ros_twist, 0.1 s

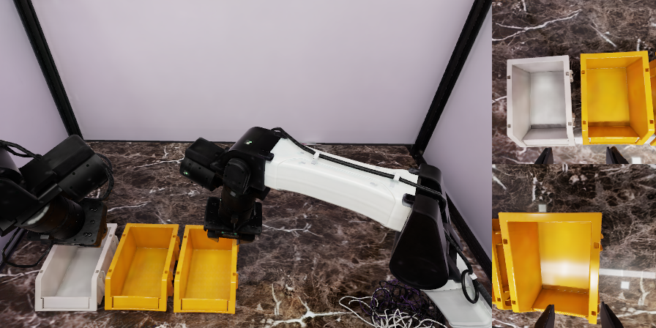R 242 44 139, 18 15 -97, 1 -99 -15, 40. L 200 285 206, 48 4 -87, -1 -100 -6, 40. Camera -169 10 671, 77 0 -64, 1 -100 1

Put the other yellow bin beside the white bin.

right_twist: {linear: {x: -0.042, y: -0.072, z: 0.036}, angular: {x: -0.08, y: 0.03, z: -0.01}}
right_gripper: {position: 0.040}
left_twist: {linear: {x: 0.000, y: 0.000, z: 0.000}, angular: {x: 0.00, y: 0.00, z: 0.00}}
left_gripper: {position: 0.040}
